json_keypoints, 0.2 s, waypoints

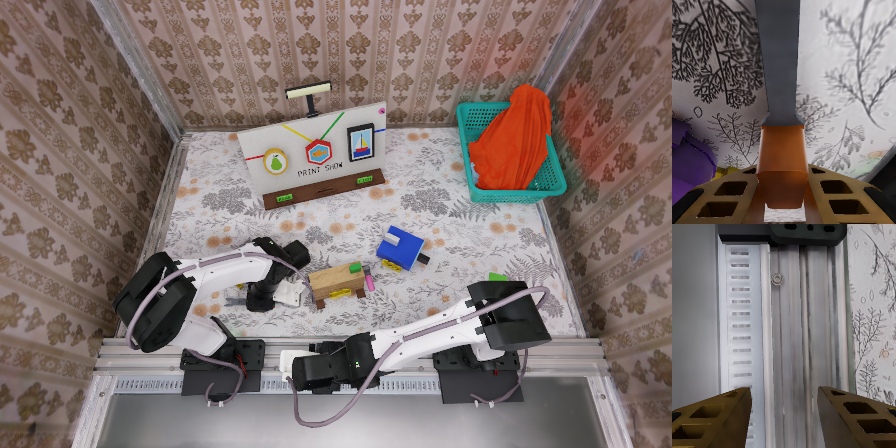R -35 78 73, 14 45 -88, 99 -2 15, 37. L 131 229 37, -1 35 -94, -100 -1 1, 18. Camera -165 4 949, 49 2 -87, 0 -100 -3
{"right": {"points": [-51.8, 24.2, 178.5, -62.8, 78.4, 68.3, -6.3, 77.1, 76.8]}, "left": {"points": [132.4, 187.9, 149.2, 111.8, 229.3, 36.9, 149.7, 229.7, 36.5]}}

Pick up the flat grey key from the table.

{"right": {"points": [-51.7, 24.2, 178.5, -63.2, 78.5, 68.2, -5.5, 77.1, 76.9]}, "left": {"points": [135.2, 187.6, 135.9, 123.5, 229.3, 23.4, 146.6, 229.3, 23.3]}}
